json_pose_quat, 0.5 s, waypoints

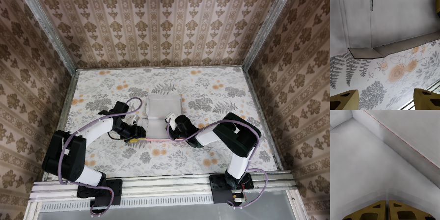R 300 -27 14, 57 52 -64, 68 -73 0, 0. L 216 121 70, -8 -58 -81, 1 -81 58, 44. Camera -146 25 935, 52 -3 -86, -5 -100 1
{"right": {"position": [0.300, -0.027, 0.014], "rotation": [0.153, -0.843, -0.331, -0.395], "gripper": 0.000}, "left": {"position": [0.216, 0.121, 0.070], "rotation": [0.305, 0.952, -0.008, -0.038], "gripper": 0.044}}

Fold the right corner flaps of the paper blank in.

{"right": {"position": [0.288, -0.038, -0.003], "rotation": [0.139, -0.861, -0.337, -0.355]}, "left": {"position": [0.217, 0.113, 0.052], "rotation": [0.334, 0.942, -0.025, -0.019], "gripper": 0.045}}
